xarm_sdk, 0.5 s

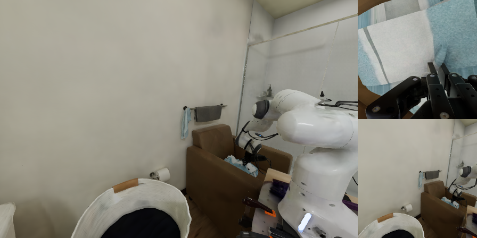R 305 -619 -215, 22 -15 -96, 57 82 0, 11. Camera 111 537 446, 65 -73 -22, -74 -67 1
arm.set_servo_cartesian([305.5, -619.3, -214.8, 179.7, 15.3, 145.1])
arm.set_gripper_position(103)

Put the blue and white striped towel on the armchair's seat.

arm.set_servo_cartesian([284.2, -604.1, -243.2, 179.8, 14.0, 145.6])
arm.set_gripper_position(2)
